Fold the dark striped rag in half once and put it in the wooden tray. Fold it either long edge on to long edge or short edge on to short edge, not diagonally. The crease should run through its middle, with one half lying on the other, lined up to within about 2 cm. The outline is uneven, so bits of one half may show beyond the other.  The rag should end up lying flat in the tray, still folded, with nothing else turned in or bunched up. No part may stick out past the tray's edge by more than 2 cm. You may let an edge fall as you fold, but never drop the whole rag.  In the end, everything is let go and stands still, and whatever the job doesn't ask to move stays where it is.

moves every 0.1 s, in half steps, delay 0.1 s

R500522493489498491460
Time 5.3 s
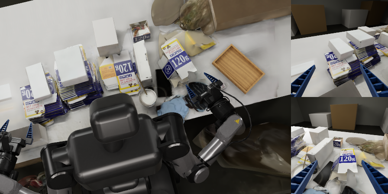C576 R557905374444527579582503557101e550890272 L358905323514524596599498487101e408888232

R502546486480496482460
R504572478467492472460
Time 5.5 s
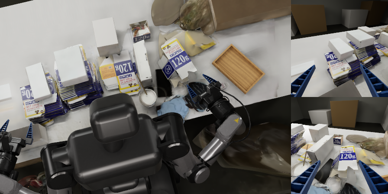C576 R557908373445533577582502558078e551889272 L358905323514524596599498487101e408888232

R503590470458492466460e557450466
R502594469458490461466e567440469
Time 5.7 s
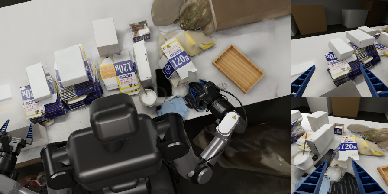C576 R558916371448548571581501559049e554886270 L358905323514524596599498487101e408888232

R500606458452488461482
R500598463454488464495
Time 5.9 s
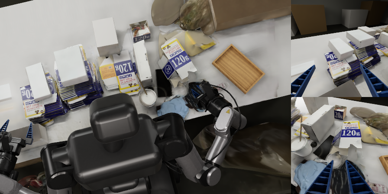C576 R559927367454566559579500561025e561881268 L358905323514524596599498487101e408888232

R500590468457488464500
R498576477465490468500e550474533
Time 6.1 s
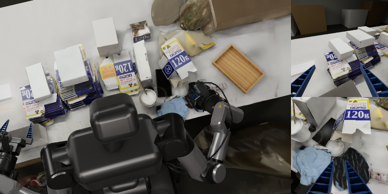C576 R559934364460577549578500563023e564879269 L358905323514524596599498487101e408888232

R493562483473490475500e548474537
R499548481477492482500
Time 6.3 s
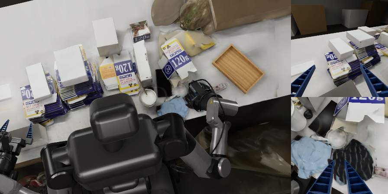C576 R560944361471589535576499566023e569877273 L358905323514524596599498487101e408888232

R498536487483494487500
R498518497493496493500
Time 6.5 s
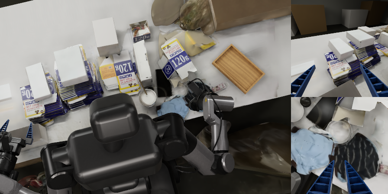C576 R560949359475593527574500567023e572876276 L358905323514524596599498487101e408888232

R497506500e513490508
Re512488503
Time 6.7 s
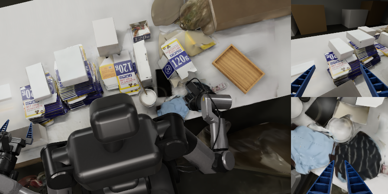C576 R559950359477594525573500568023e573876277 L358905323514524596599498487101e408888232

hold
hold
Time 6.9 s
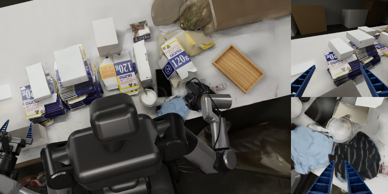C576 R560950359477594525573500569023e574875277 L358905323514524596599498487101e408888232

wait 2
R497522495500504500500
R494546492498508501500
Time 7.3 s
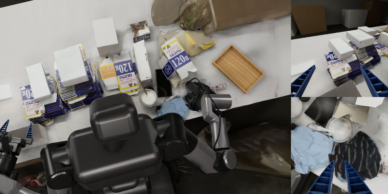C576 R560951359477594525573499568023e573875277 L358905323514524596599498487101e408888232

R492550489498508501500
R493540493500506500500
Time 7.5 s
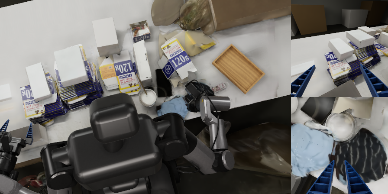C576 R559956358478594525575500566023e572877277 L358905323514524596599498487101e408888232

R495520496
R497506500
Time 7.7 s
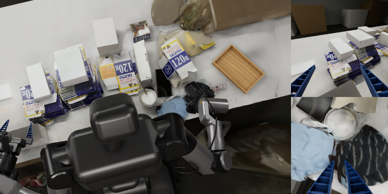C576 R559959357478594526577500564023e570878276 L358905323514524596599498487101e408888232

R501500504
hold
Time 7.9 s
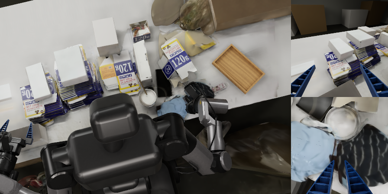C576 R559960357478594526577500564023e570878276 L358905323514524596599498487101e408888232

hold
hold
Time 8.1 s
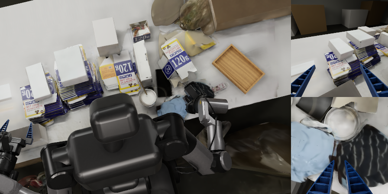C576 R559960357478594526577500564023e570878276 L358905323514524596599498487101e408888232

hold
R500502503
R500506503
R498506501
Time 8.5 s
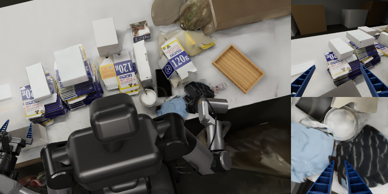C576 R559960358478594526577500564023e570878276 L358905323514524596599498487101e408888232

R500508500
R500510500
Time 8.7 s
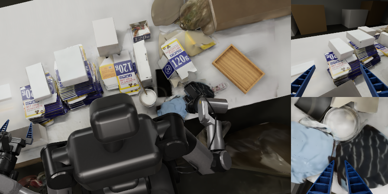C576 R559960358478594526576500564023e570879277 L358905323514524596599498487101e408888232

R500510500
R500500500
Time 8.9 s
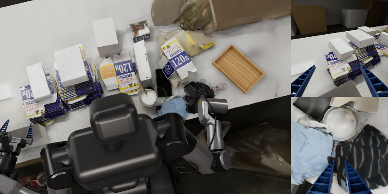C576 R559961358478594526576500564023e570879277 L358905323514524596599498487101e408888232

R500500500
hold
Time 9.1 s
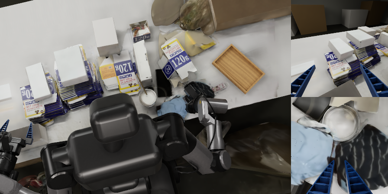C576 R559961358478594526576500564023e569879277 L358905323514524596599498487101e408888232

hold
R499502498500500500478
R499502498500500500478
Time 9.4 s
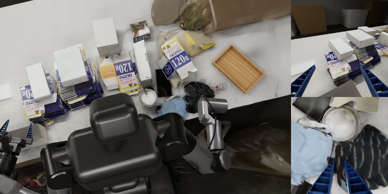C576 R559961358478594526576500565017e570879277 L358905323514524596599498487101e408888232

R500502497500500500489
R500502497500500500492
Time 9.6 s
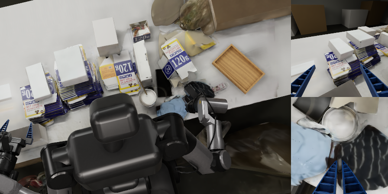C576 R558961358478594526576500565009e569879277 L358905323514524596599498487101e408888232

R500502497500500500492
R500502497500500500492
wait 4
R510474507
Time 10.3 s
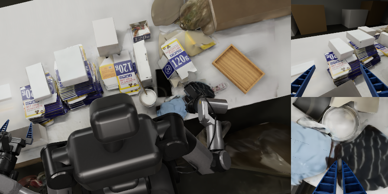C576 R559961358478594527576499565009e569879277 L358905323514524596599498487101e408888232

R519448516497500500492
R545414539497500495492
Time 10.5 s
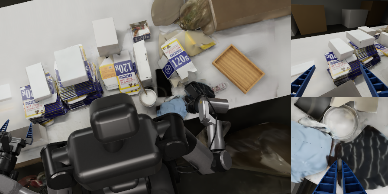C576 R560959358478594525577501564009e571878277 L358905323514524596599498487101e408888232

R561394555495498493492
R571376565496498491492e578418572
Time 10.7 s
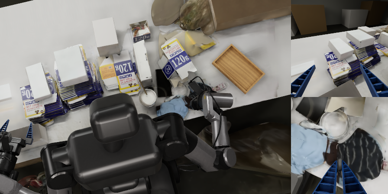C576 R564950361479595522577502564009e576874281 L358905323514524596599498487101e408888232

R573368564493500490492e579400579
R590382556491496487492
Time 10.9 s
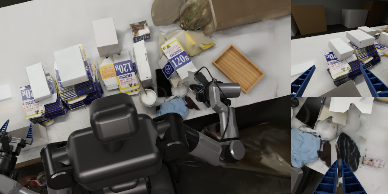C576 R571938367481596519577502564009e583866289 L358905323514524596599498487101e408888232

R599396559495494489492
R618438565498492494492e529422578
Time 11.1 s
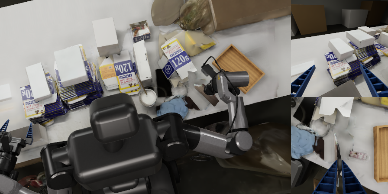C576 R581927371485598515576502566009e589857297 L358905323514524596599498487101e408888232

R634476571500488497492e517430589
R638512576509494489492
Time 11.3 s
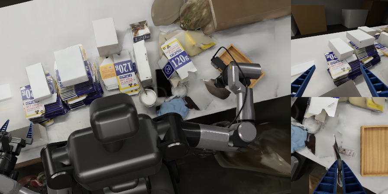C576 R593922378485598514572501569009e591851305 L358905323514524596599498487101e408888232

R622526592522498482492
R603550599531498475492
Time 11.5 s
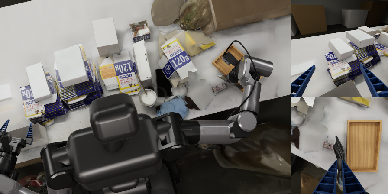C576 R604924383488598516571497571009e591848311 L358905323514524596599498487101e408888232

R593566606540500469492e476546535
R574564592541500468492
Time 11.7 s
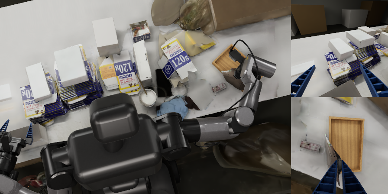C576 R619930396500595530568478570009e589852317 L358905323514524596599498487101e408888232

R567552580540500466492
R552536566536498472492
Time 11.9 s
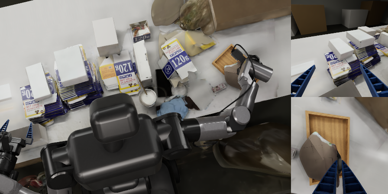C576 R628937404512589544564459565009e586858319 L358905323514524596599498487101e408888232

R541528554531500475492
R531516544525500480492
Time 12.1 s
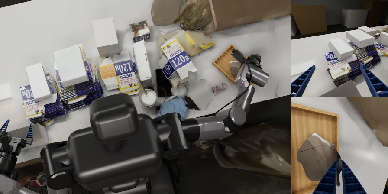C576 R633940410521581554559445559009e583863320 L358905323514524596599498487101e408888232

R520514535520498486492
R493498507496500508492
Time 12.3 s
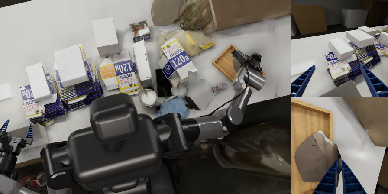C576 R636942413526576559555438556009e581866320 L358905323514524596599498487101e408888232

R468488479477502529492
R455488468472500530492
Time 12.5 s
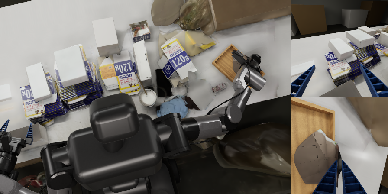C576 R635944412522580556558443558009e581865323 L358905323514524596599498487101e408888232

R447512457473500527492
R445540454480498520493
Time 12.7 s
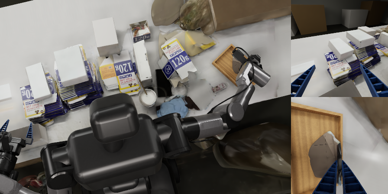C576 R630944407513587547564456564009e582862324 L358905323514524596599498487101e408888232

R449554460486500515492
R461562466491500509493
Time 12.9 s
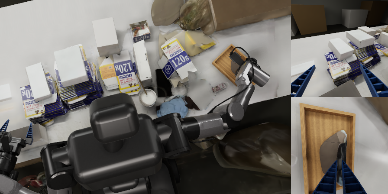C576 R625949403507591541566465566009e582863324 L358905323514524596599498487101e408888232

R474554481
R488528494
